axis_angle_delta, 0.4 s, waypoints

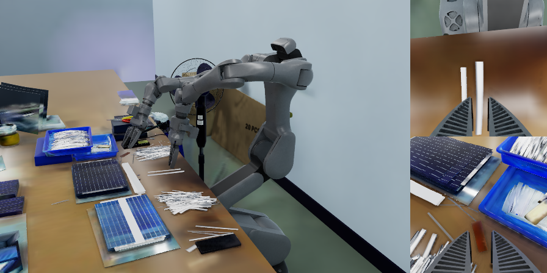R 407 -398 50, 53 32 -78, 52 -86 0, 35. L 250 -79 47, 22 -2 -98, 8 100 0, 25. Base. Camera 689 1599 820, -32 -88 -34, -94 34 0

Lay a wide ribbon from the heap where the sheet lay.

right position: 0.1 -0.1 0.2; rotation: -0.02 0.16 0.99 1.1; gripper: 3.4
left position: 0.1 -0.2 1.0; rotation: -0.09 -0.70 -0.71 0.5; gripper: 2.6
base: 0.0 0.0 0.0
